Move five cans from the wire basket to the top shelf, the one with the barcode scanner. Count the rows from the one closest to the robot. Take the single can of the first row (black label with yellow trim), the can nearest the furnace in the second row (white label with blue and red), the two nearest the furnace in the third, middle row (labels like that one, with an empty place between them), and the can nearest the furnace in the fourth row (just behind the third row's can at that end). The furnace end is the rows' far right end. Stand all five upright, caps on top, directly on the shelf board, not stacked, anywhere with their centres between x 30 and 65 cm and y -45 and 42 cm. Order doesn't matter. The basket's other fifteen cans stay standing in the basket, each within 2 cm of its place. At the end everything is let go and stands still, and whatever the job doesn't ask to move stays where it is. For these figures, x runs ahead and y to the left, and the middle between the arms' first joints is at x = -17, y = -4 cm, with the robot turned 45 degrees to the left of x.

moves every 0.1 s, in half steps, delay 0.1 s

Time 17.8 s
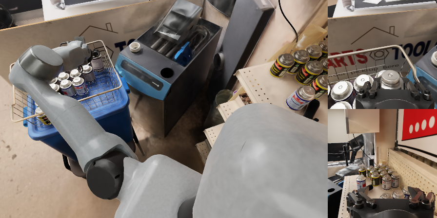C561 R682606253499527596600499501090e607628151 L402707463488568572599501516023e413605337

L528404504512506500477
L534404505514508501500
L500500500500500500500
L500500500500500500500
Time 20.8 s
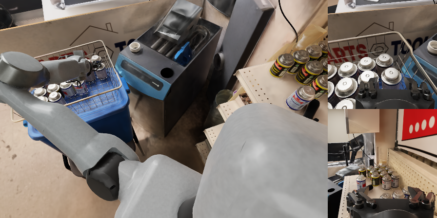C561 R682606253499527596600499501090e607628151 L403717443488569571599501516062e406601327

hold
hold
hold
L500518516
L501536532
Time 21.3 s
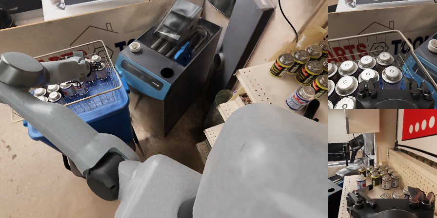C561 R682606253499527596600499501090e607628151 L403718444488569571599501516062e406604328

L498548539
L495544543
L493544542
L492548537
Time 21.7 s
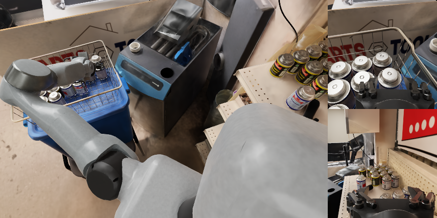C561 R682606253499527596600499501090e607628151 L404728451488569571599500516062e407614334

L492540533
L493532530
L493526523
L494522518
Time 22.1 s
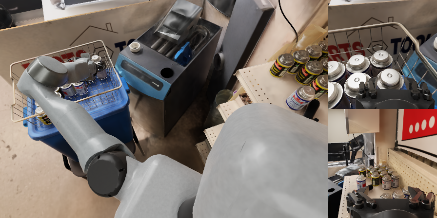C561 R682606253499527596600499501090e607628151 L403735457488569571599500516062e413618341

L496510509501500502460
L498502504501500502460
L499498503500500500460
L499500503500500500460
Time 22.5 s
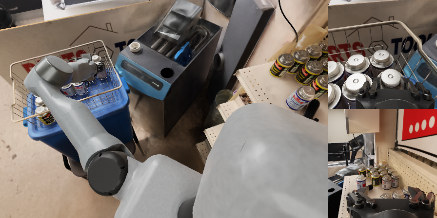C561 R682606253499527596600499501090e607628151 L402736458488569571599501516045e415620343

L499500503500500500460
L501500502500500500460
L500474504
L501450506
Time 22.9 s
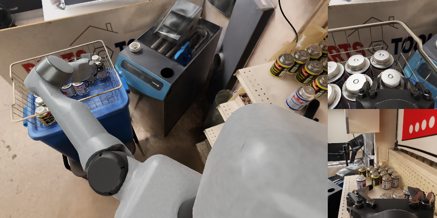C561 R682606253499527596600499501090e607628151 L402736457488570570599501516045e414619342

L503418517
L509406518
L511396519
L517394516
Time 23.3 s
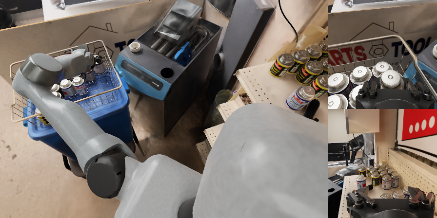C561 R682606253499527596600499501090e607628151 L403718461487569571599501516034e410612337

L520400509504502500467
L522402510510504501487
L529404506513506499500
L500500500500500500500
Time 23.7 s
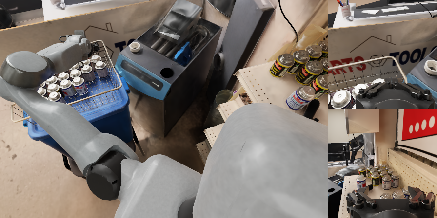C561 R682606253499527596600499501090e607628151 L406697463489565575599501514000e407606331

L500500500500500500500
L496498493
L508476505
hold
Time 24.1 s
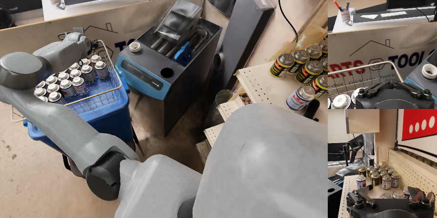C561 R682606253499527596600499501090e607628151 L406697463489564576599501514000e406605329

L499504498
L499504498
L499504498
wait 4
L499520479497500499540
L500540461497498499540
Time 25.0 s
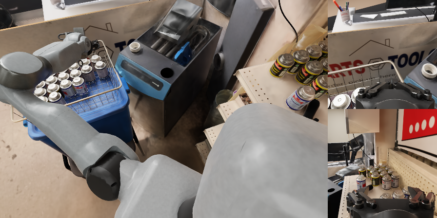C561 R682606253499527596600499501090e607628151 L406698462488565575599501514008e405606329

L499552449495498499540
L504552449495500499535
L502542457497500499522
L502540461496498498512
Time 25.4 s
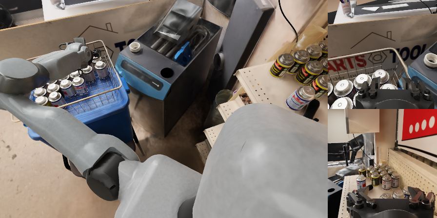C561 R682606253499527596600499501090e607628151 L405708452488567573599501515060e402607326

L502530468
L501514483
L502514485
L502512487500500500500
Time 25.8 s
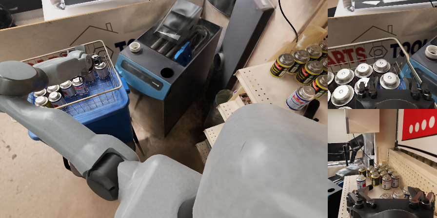C561 R682606253499527596600499501090e607628151 L405713448488568572599501516062e401607324

L502516485
L503510489497500499500
L503510489
L501508490
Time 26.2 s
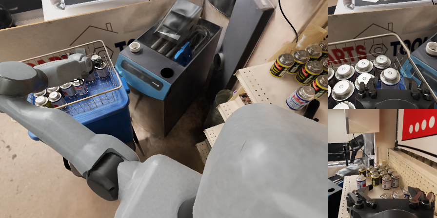C561 R682606253499527596600499501090e607628151 L405716445488569571599501516062e401607324

L501508490
L502506492
L502502496
hold
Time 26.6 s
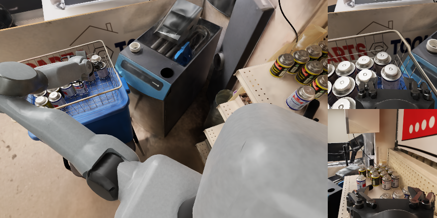C561 R682606253499527596600499501090e607628151 L405718443488570571599501516062e401607324

L504496502
L504496502
hold
hold
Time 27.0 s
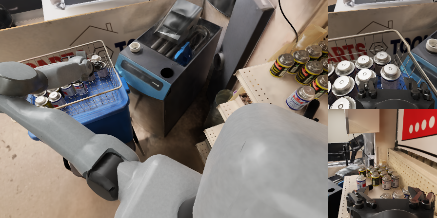C561 R682606253499527596600499501090e607628151 L405717443488569571599501516062e401610324

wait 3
L496520521499502498500
L494540541499506498500
L484556547499506498500
L483550545502506499500
L484530531
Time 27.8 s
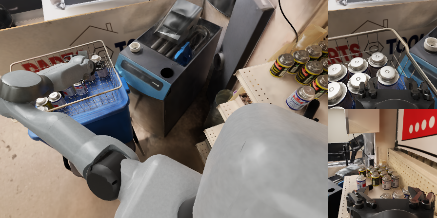C561 R682606253499527596600499501090e607628151 L406726452493569572599499510062e401619328

L487530522
L490530522498502501500
L491532520
L485520514
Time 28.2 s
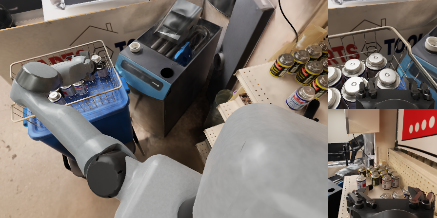C561 R682606253499527596600499501090e607628151 L405731457494570572600499509062e408620336

L490516511
L493514511
L495514510
L494514509
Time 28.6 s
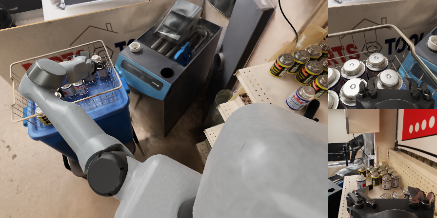C561 R682606253499527596600499501090e607628151 L404734459494570571600500509062e411621340

L493510504
L496508505
L495510508
L497510507
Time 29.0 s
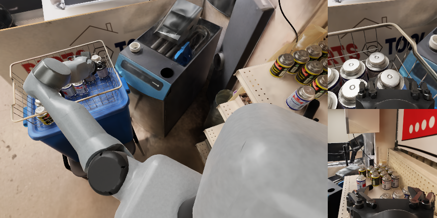C561 R682606253499527596600499501090e607628151 L404736460494570571600500509062e413622342

L495506503500502500460
L496504500500502500460
L496502500500500500460
L497502499500500500460
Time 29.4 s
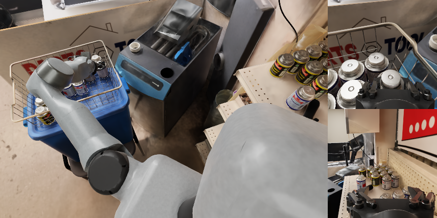C561 R682606253499527596600499501090e607628151 L404736461495570572600499508044e414623343

L497502499500500500460
L497502499500500500460
hold
hold
